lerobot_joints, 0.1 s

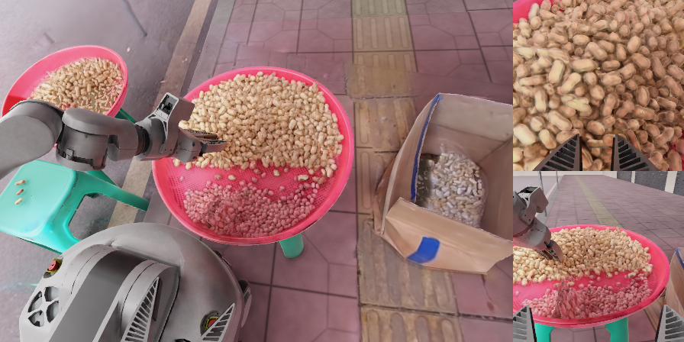R joints -143 4 9 -166 5 -25 6, 352 -261 615, 92 -1 -38, 0 -100 1, 119. L joints 15 -8 45 -48 -57 54 31, 712 -131 487, 56 -23 -79, -37 -93 1, 30. Camera 385 -423 1054, 41 25 -88, 28 -95 -14
{"right_j1.pos": -143.5, "right_j2.pos": 3.5, "right_j3.pos": 8.6, "right_j4.pos": -166.1, "right_j5.pos": 4.8, "right_j6.pos": -24.9, "right_j7.pos": 6.0, "right_grip.pos": 99, "left_j1.pos": 14.7, "left_j2.pos": -8.4, "left_j3.pos": 45.4, "left_j4.pos": -48.5, "left_j5.pos": -56.7, "left_j6.pos": 54.4, "left_j7.pos": 31.1, "left_grip.pos": 25}

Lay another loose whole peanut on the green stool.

{"right_j1.pos": -143.5, "right_j2.pos": 3.5, "right_j3.pos": 8.6, "right_j4.pos": -166.1, "right_j5.pos": 4.8, "right_j6.pos": -24.9, "right_j7.pos": 6.0, "right_grip.pos": 99, "left_j1.pos": 14.6, "left_j2.pos": -8.5, "left_j3.pos": 45.7, "left_j4.pos": -48.2, "left_j5.pos": -56.4, "left_j6.pos": 53.8, "left_j7.pos": 30.9, "left_grip.pos": 26}
